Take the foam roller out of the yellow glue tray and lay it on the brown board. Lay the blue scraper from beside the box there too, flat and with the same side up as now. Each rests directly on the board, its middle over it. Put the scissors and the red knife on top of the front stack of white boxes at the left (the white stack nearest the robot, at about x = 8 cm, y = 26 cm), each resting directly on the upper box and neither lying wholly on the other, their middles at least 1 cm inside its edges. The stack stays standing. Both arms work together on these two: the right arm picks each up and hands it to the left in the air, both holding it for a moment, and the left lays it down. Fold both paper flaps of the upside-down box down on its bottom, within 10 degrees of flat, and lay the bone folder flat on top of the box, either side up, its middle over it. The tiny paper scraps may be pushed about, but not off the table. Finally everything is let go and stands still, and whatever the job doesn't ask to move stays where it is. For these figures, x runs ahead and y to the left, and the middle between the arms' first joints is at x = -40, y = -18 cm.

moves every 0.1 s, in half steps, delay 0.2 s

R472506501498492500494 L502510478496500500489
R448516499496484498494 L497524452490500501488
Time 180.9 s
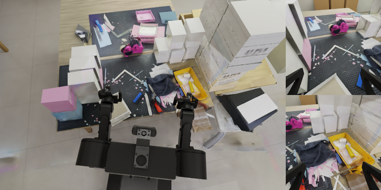C563 R567748379510534594599500490099e568776270 L450751390507535593600501492099e428777280

R425522497496476498485 L498530434488502501472
R423524495496476498489 L497532430486502501480
R425530495494478499494 L499526432488500501490
R449524497494486501500 L500514454492500499500
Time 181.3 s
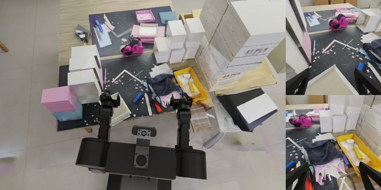C563 R555750379497534594600497504081e568776270 L450756381508541591600501491065e428777273

R447524497494486503489 L502518454492502499480
R435530496492482501489 L503522445490502501480
R419534496492476501494 L503532427486502501488
R447528497492484501500 L503522449490500499500
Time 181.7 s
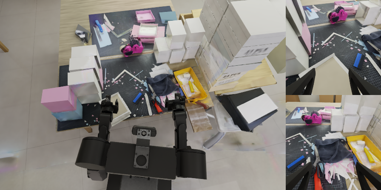C563 R544752379486535593599496516070e567777270 L450759372509546589599502490044e427776264

R450528499492486501489 L504516453492500499481
R438526500494482501489 L505520445490502499481
R420530500494476501494 L505530429486502499489
R448522501494486501500 L503524449490500499500
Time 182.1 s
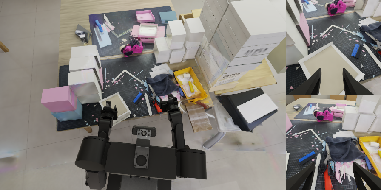C563 R532756378474538589596496529058e566777271 L451763362510551585599501488024e426773254

R448518505496486498489 L504520457492500499484
R434518504496482498489 L506524453492502499484
R420524502494478499494 L504536439488502501492
R446518503494486501500 L502528456490500501500
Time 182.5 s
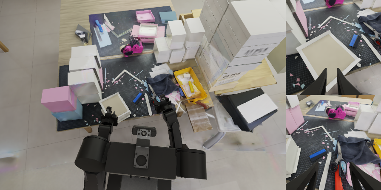C563 R521759378464541584591496541047e565777274 L451768353511556582599501487005e426770244

R448518503496484500489 L501526472494498501494
R438520502496480498489 L502532478496500498494
R422524502494478499494 L501552470492500499500
R446518503494486501500 L499544474490498501500
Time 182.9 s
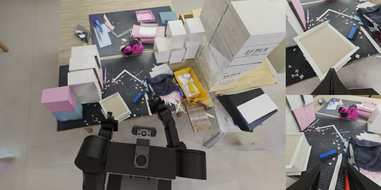C563 R509762377453542578585496553035e563777278 L452772348511557581599501486000e425767237

R446518503494486499489 L500548484490498501500
R438522502496482496489 L499546494
R420524502496476498494 L497562492
R444518503496484500500e495494533 L497552488492498501500
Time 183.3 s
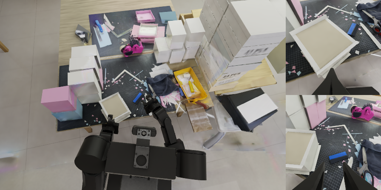C563 R498764377445545570577496563024e562776283 L452778346512558581599500485000e426765233

R450520505494486499489e498492536 L499532488494498501500
R438522502494482497489 L499514490
R426526503494478497494 L499512492
R446520501496484498500 L497512492
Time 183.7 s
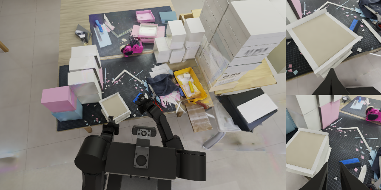C563 R486767377436546562568497573012e560775289 L452783345511559580599500486000e426765232

R448524501496486498494 L499512492
R440532502496482496494 L497510492
R428536501494480497500e489482553 L500506496
R444544503496486498496e496484545
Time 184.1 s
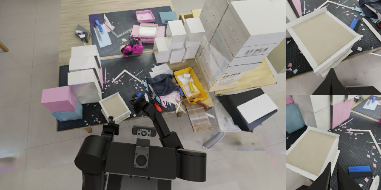C563 R475771376429548552558498581003e558773296 L452784345511560579599500486000e426765232

R468558503497490494500
R482566500493494495500
R488548501495496494500
R498536504
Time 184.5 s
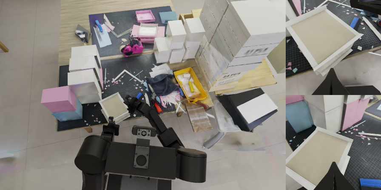C563 R466778376424547545551500586000e556772301 L452784345511560579599500486000e426764232

R501532506
R500534502
R500534500e513494511
R502530500e513494511
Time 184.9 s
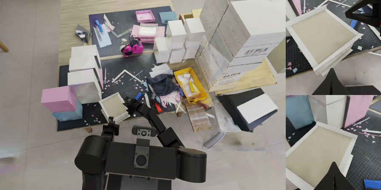C563 R465782376424548544550500587000e557771302 L452784345511560579599500486000e426764232

R506530501
R509528505
R507526505
R509524505
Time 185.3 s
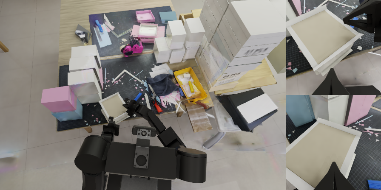C563 R464785376423547543549500587000e558771303 L452784345511560579599500486000e426764232

R506518503
R506514503
R506512501
R506512501
